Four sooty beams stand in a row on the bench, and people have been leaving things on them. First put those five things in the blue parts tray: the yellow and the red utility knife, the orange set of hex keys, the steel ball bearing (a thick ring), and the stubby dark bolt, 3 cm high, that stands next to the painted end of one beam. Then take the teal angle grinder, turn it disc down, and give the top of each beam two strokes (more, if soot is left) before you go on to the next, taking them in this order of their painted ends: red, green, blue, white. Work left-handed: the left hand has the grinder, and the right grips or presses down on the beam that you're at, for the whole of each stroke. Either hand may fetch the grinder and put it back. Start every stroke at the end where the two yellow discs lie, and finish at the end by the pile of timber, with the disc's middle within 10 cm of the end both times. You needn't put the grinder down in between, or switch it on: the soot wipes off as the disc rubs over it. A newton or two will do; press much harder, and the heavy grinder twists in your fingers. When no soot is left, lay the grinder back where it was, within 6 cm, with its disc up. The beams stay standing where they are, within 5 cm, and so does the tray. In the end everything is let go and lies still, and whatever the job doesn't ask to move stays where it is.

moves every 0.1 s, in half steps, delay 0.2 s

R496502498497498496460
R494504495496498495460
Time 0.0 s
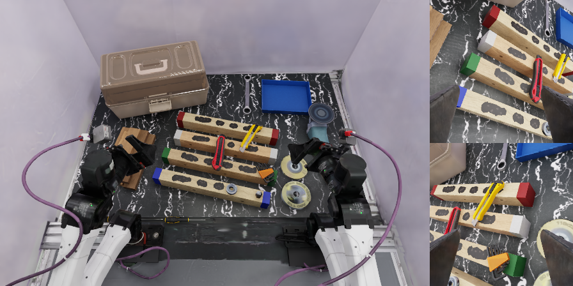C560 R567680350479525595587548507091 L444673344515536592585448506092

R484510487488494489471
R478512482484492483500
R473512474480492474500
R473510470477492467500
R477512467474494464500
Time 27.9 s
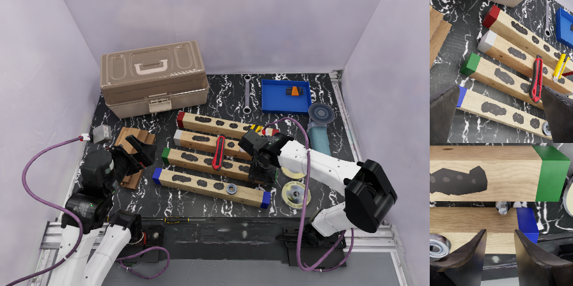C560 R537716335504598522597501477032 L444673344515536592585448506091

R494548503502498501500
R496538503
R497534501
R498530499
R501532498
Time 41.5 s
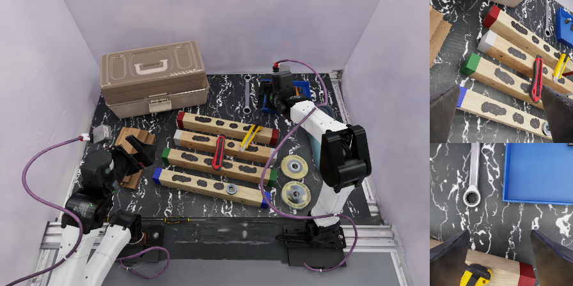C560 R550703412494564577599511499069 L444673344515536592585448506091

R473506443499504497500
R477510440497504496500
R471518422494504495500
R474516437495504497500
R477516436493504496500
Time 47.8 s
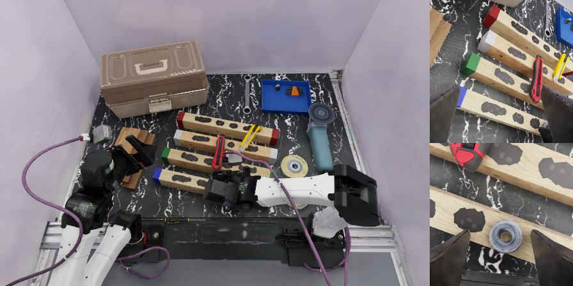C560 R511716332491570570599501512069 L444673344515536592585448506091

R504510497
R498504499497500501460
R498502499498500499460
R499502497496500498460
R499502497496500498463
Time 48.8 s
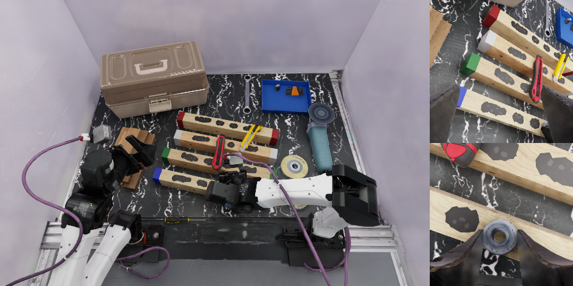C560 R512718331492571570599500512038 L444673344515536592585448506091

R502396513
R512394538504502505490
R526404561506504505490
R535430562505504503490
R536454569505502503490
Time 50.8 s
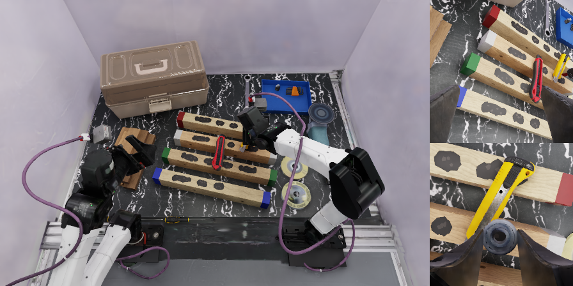C560 R534708378502572569600497500038 L444673344515536592585448506091

R514456616521498511490
R514456616521498511490
R515456614522500509490
R515454614522500509490
R516450615522500509490
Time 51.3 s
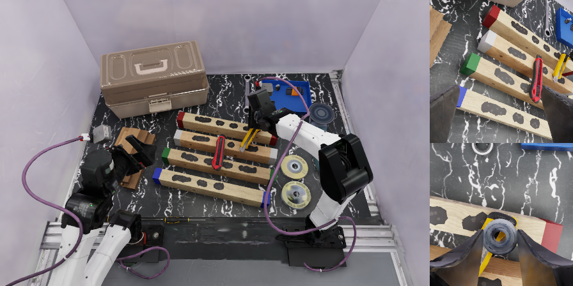C560 R540708396502571571600500497038 L444673344515536592585448506091

R518450616522500509490
R522450618523500508490
R523450616523502508490
R524452614523502508490
R524450614523502508490
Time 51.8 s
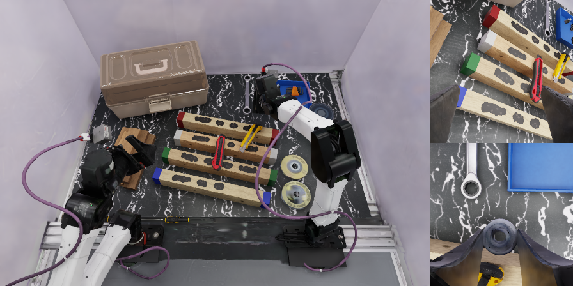C560 R546708413504569572600501494038 L444673344515536592585448506091

R526450613521502507490
R527450611521502507490
R529452608520502506490
R529458595516502504490
R523460573514500503490
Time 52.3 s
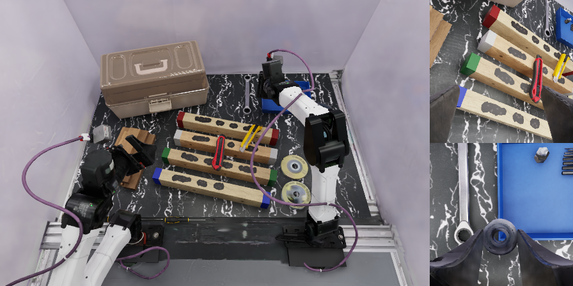C560 R551707432505565576600503491038 L444673344515536592585448506091

R518464559512500502490
R516466551512498502490
R513464552512500502490
R515464549512500502490
R516464542512500502490
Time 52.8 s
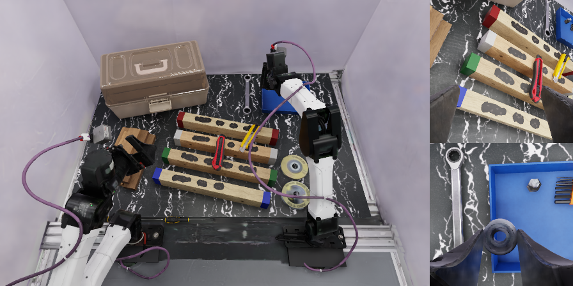C560 R555708443506563577599504489038 L444673344515536592585448506091

R512462533512500502490
R510460532512500504490
R509460534514500503490
R510458537514500503490
R511462535514500503490
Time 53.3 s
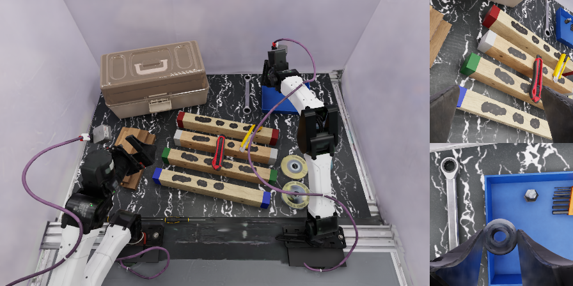C560 R557709448507563577599504489038 L444673344515536592585448506091

R511460531514500503490
R508458527514500503490
R507456522512500502490
R505454521514498503490
R505456521514498503490
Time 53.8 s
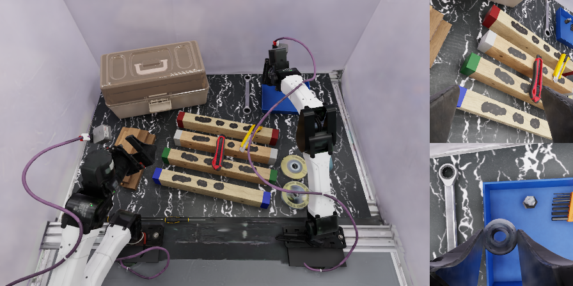C560 R558709450507563577599504488038 L444673344515536592585448506091

R506458519512498502490
R506458519512500502490
R502460517512500502490
R498470512510500503490
R496482507506500501490
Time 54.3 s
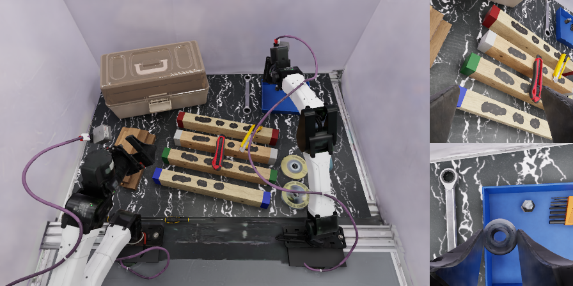C560 R559707452506562579599505488038 L444673344515536592585448506091

R496488503
R497488501
R497490501
R498492499
R498492499
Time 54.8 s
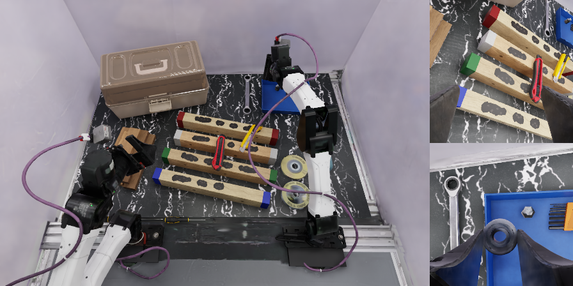C560 R558705453506559580599505489038 L444673344515536592585448506091

R500492500
R501494498
R501494498
R501494498
R501494498
R503494499
R503494499
R501494498
R501494498
R502506501
R504518502
R505544507
R507572508496502500490
R507598508492502498490
R509618509490502497490
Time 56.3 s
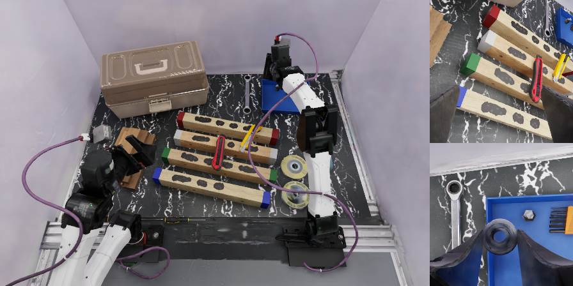C560 R558705454506557582599506489038 L444673344515536592585448506091

R512646511488502498490
R514648503484502496490
R516658499481502497490
R515638497484502496490
R512622502486502497490
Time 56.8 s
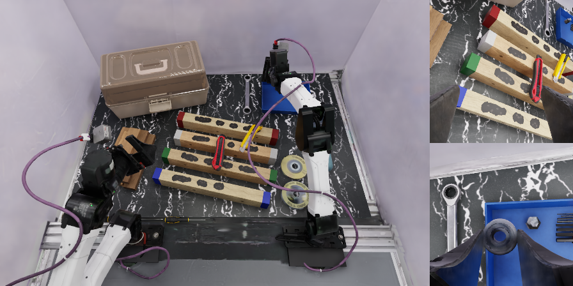C560 R558713457506556583599507489038 L444673344515536592585448506091

R511606497488502498490
R510596494486502497490
R511582492488502498490
R511574492488502498490
R511576492488502498490
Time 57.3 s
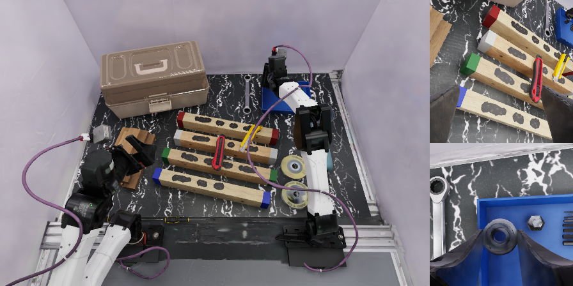C560 R559720457506558582599506488038 L444673344515536592585448506091

R511576492488502498490
R509572491488502498514
R507554490490500497511
R504524493496500498510
R500502496
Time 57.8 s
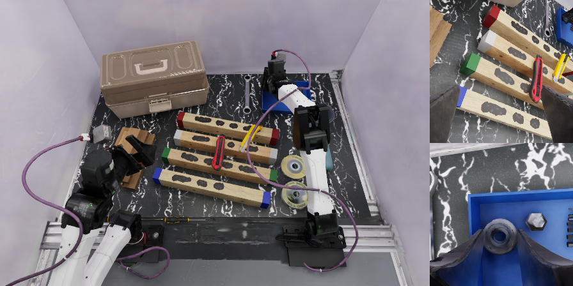C560 R560727457507560580599505488038 L444673344515536592585448506091

R496498495
R496496495
R496484495
R497472496
R497442496
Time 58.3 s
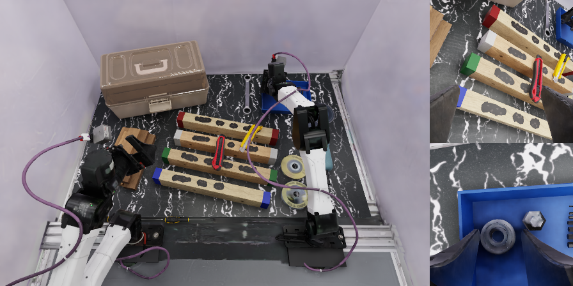C560 R561730457508561579599504486048 L444673344515536592585448506091

R497414496
R492382485497500501500
R486350479501502503500
R487360482503502504512
R479368462503506504512
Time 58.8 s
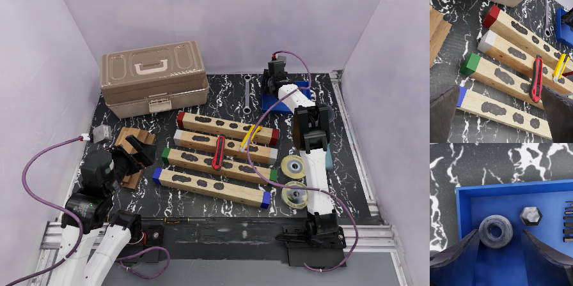C560 R561728455509564576599503486048 L444673344515536592585448506091

R466388444500510504509
R466416437495510504500
R460438420493512505500
R464456413491514504500
R468470402488518505500
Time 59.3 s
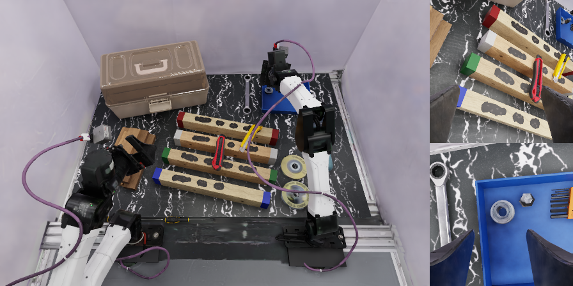C560 R558712449510564576599504484059 L444673344515536592585448506091

R466466401489520503500
R463458404493520505500
R464456404493520505500
R468458402493522505500
R472462399491522504500
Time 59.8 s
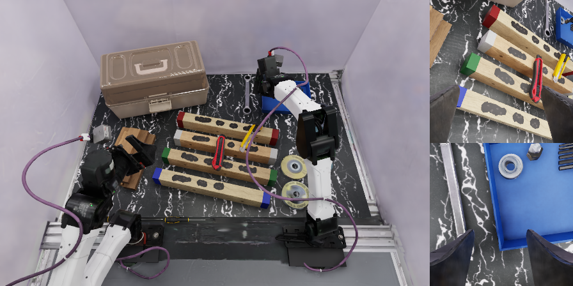C560 R552712435514570570597503478059 L444673344515536592585448506091

R473468397489524503500
R472472395487522502500
R473474393487524502500
R476476390487524502500
R479476390487524502500
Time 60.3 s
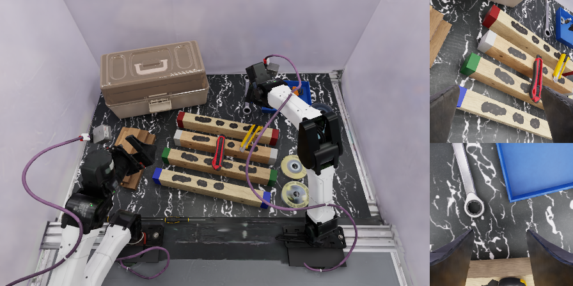C560 R543708417518575564595504469059 L444673344515536592585448506091

R482474393487524502500
R485476399488522501500
R495478418489520499500
R501482426490518497500
R503484434490516497500
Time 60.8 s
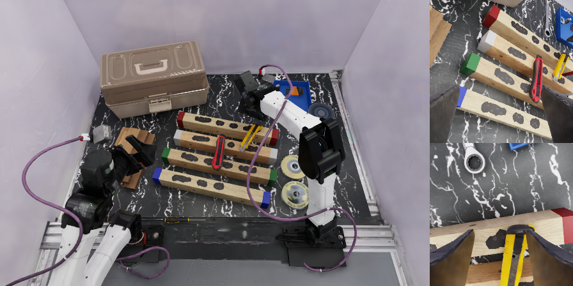C560 R535706401521579557592504460059 L444673344515536592585448506091

R505484439491514495500
R503480443493512496500
R506480449496512495500
R510478455496510495500
R511478458496510495500
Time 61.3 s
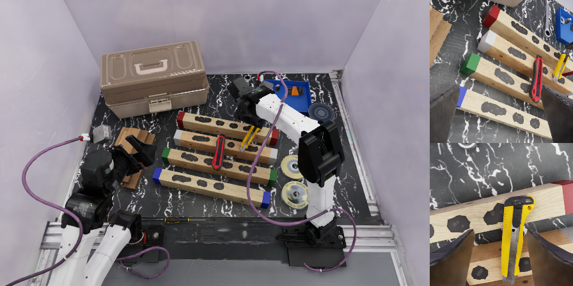C560 R533706393524582552589503455059 L444673344515536592585448506091

R512480461496508495500
R510480460497508494500
R509478462498508495500
R511478465498506495500
R513478471498506495500
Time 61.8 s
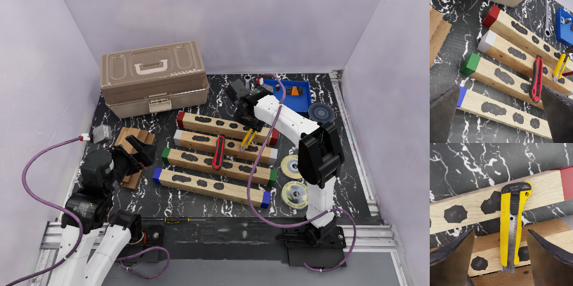C560 R531706389525583550588502452059 L444673344515536592585448506091

R518480475498504495500
R517480477498504495500
R516480479498504495500
R516480479498504495500
R514482482498504495500
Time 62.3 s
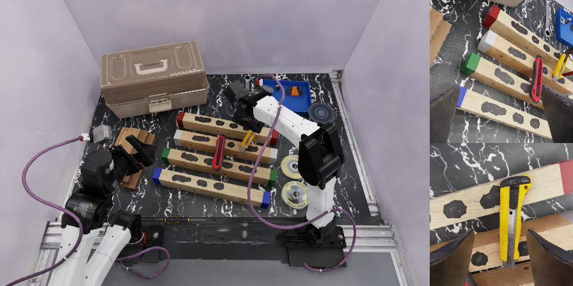C560 R531706388525583549587502451059 L444673344515536592585448506091

R511488488
R505494494
hold
hold
R495498504
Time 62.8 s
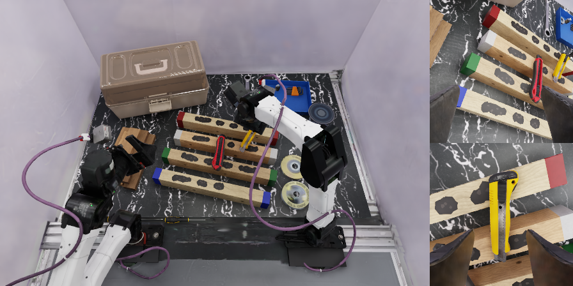C560 R533703385528583548586499450059 L444673344515536592585448506091

R495498506
R495498506
R495498506
R495498506
R495500504
R497502505
R498504504
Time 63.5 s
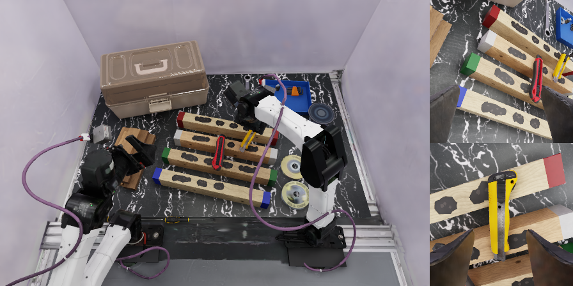C560 R533703385528583548586499450059 L444673344515536592585448506091

R498504504
R492522511505498503500
R487540520509498505500
R489570517507498504500
R499596506
R502580501
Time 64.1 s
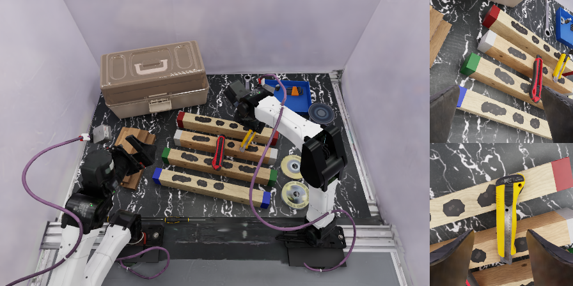C560 R532703387527582550586503450059 L444673344515536592585448506091

R504568497497500496500
R505556494494500495500
R510552489492500494500
R514550482489500492500
R513542484490498493500
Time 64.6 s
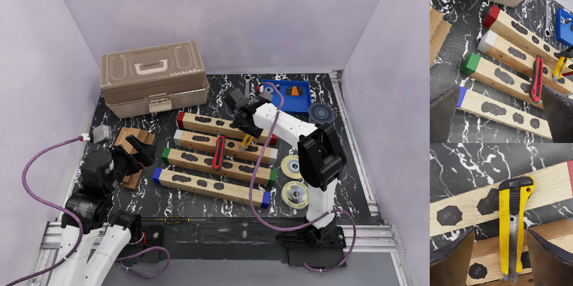C560 R531713388525581552586506450059 L444673344515536592585448506091

R512536486492498494500
R512536486492500494500
R512536486492500494500
R511530488492500494500
R506520492494498495500
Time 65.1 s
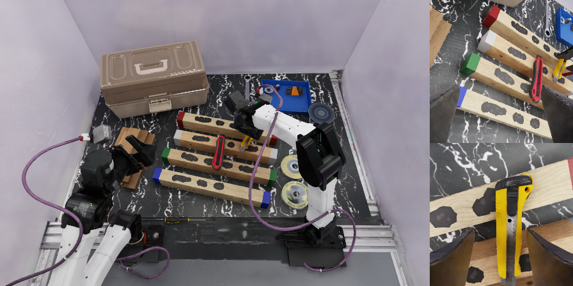C560 R532715387526582551586504450059 L444673344515536592585448506091

R504510497497500496460
R503502499500500500460
R503498499500500500460
R501498498500500500472
R501498498500500500472
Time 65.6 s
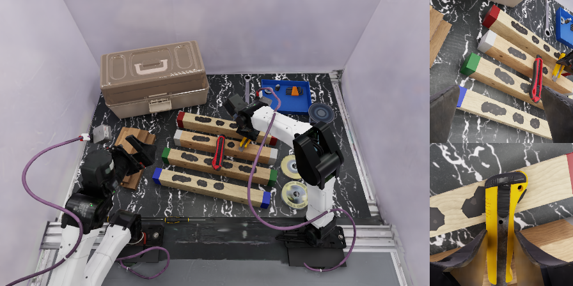C560 R533718386528583549586501450029 L444673344515536592585448506091

R501498498500500500472
R501480498
R503464499
R505426503
R506390505502502501490
R516380529511512506490
R533392545515522510490
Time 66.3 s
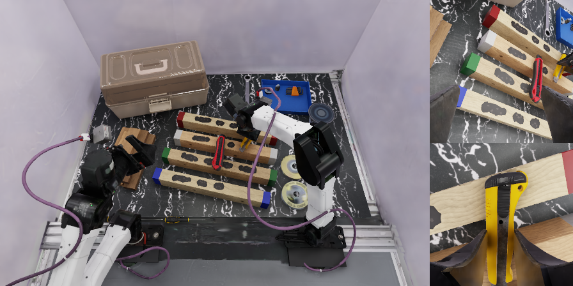C560 R533716385529583547586499450029 L444673344515536592585448506091

R557430555519534512490
R571452567522542514490
R556464561522536514490
R545468569526538516490
R539470581531538519490
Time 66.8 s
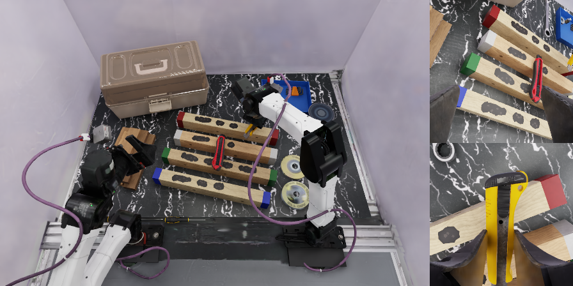C560 R540706393532582548579504439029 L444673344515536592585448506091

R531472578529534518490
R538476586531538519490
R545478591531542519490
R535476584529536518490
R542476588532538517490
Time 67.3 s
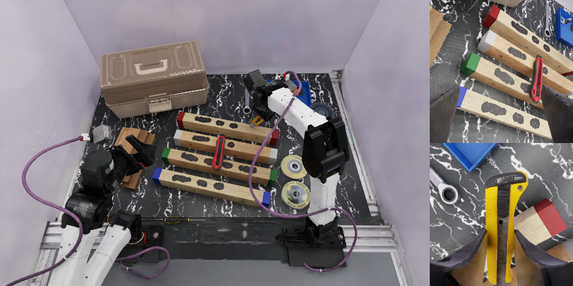C560 R548706402537579549565515426029 L444673344515536592585448506091

R546476588532540517490
R537472580530534516490
R545472587532538517490
R548472589534540518490
R541472580530536516490
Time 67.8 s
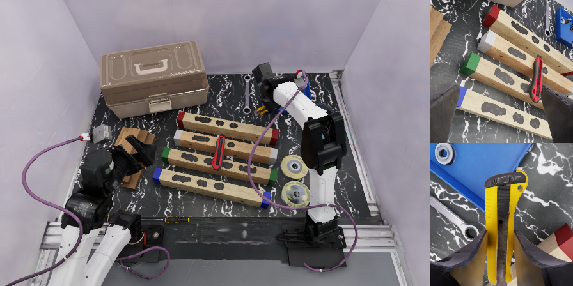C560 R556707413541577549549526417029 L444673344515536592585448506091

R548474584532540517490
R552476586532542517490
R544474575529536513490
R550476576528538515490
R557480573527542514490
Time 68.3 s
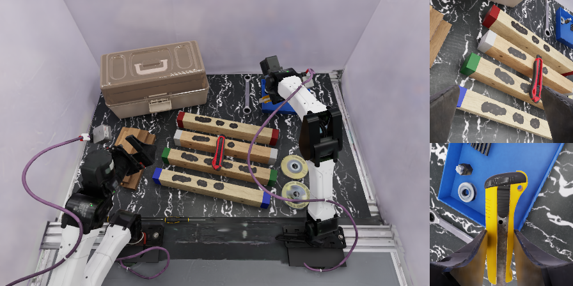C560 R564707427546574549527541413029 L444673344515536592585448506091

R548478564525536513490
R546502554517534511490
R543526538507530508490
R532546530499522506490
R525560518494516503490
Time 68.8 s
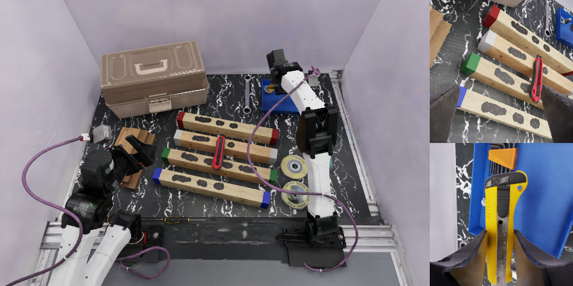C560 R571709438551572548507552415029 L444673344515536592585448506091

R520558501488510501490
R514532503495508502490
R511514508499506502490
R511506508503506504490
R511504510503506504490
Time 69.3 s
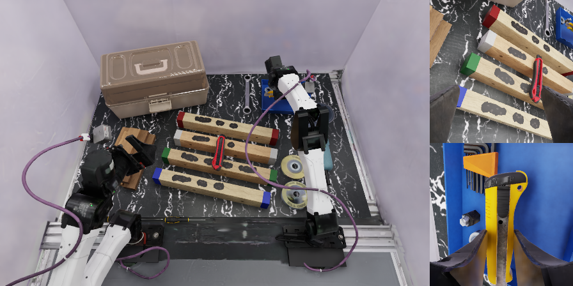C560 R574722440553575539502545411029 L444673344515536592585448506091

R511508510503506504490
R511510510503506504490
R511508510503506504490
R511504510504504502490
R510502512505504503490
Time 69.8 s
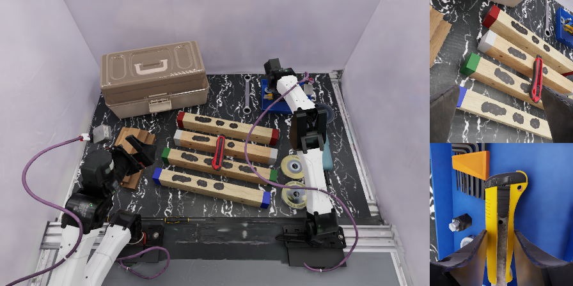C560 R574727440554576537502543410029 L444673344515536592585448506091

R510500512505504503490
R510498512507504504490
R511498510505504503490
R510500507505504503490
R510496507505504503490
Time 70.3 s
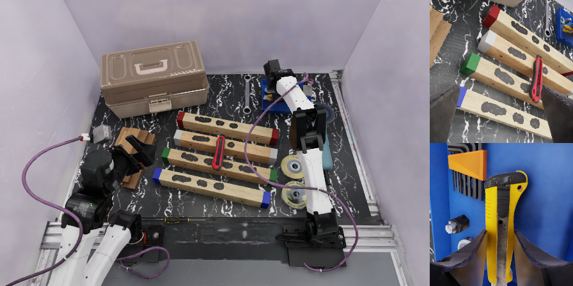C560 R574729440554576537501543410029 L444673344515536592585448506091

R510496507505504503490
R510490507505504503490
R507490508504504502490
R502492505
R497492505
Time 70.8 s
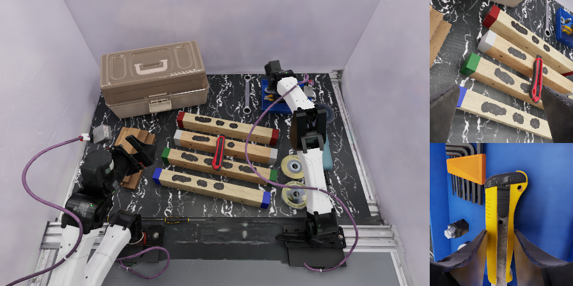C560 R575729441554576537500544410029 L444673344515536592585448506091

R495494502
R496500498
R496506495
R498506495
R497504496
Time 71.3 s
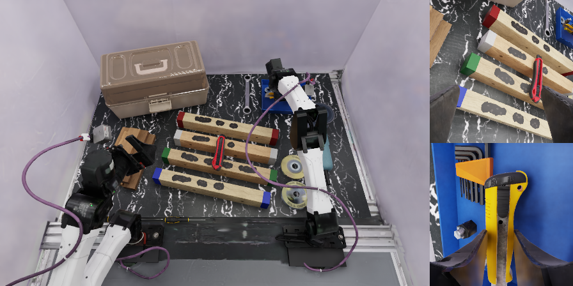C560 R575728442554575538499546411029 L444673344515536592585448506091

hold
hold
hold
hold
hold
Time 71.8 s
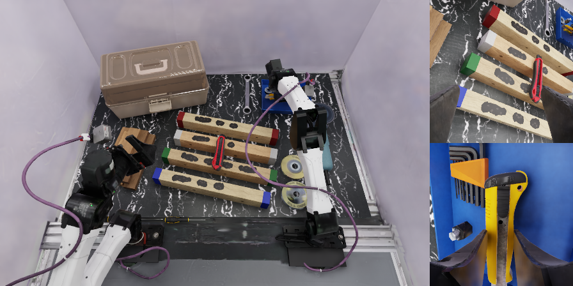C560 R576728441554576537499544410029 L444673344515536592585448506091

R499498502502500501514
R499500502502500501511
R499500502502500501510
hold
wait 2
R500488500
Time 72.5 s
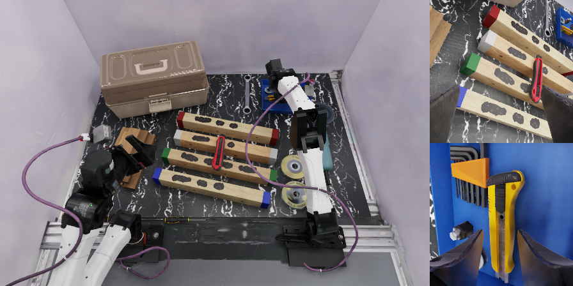C560 R575728441554575537499545411040 L444673344515536592585448506091

R501476498
R500446496506500501500
R499414497511498501500
R490390488515494501500
R482360482520490501500
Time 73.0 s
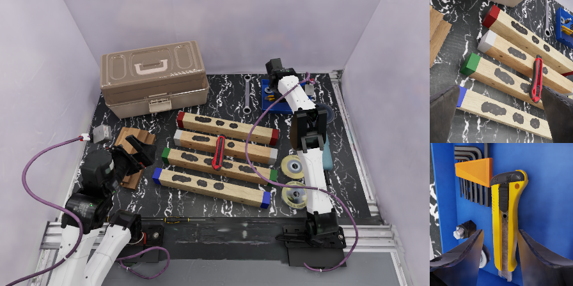C560 R575727442554575538499545411040 L444673344515536592585448506091

R466364466515478501525
R444380459511468501525
R426420447500458500519
R414454441489452499500
R428474453489458499500
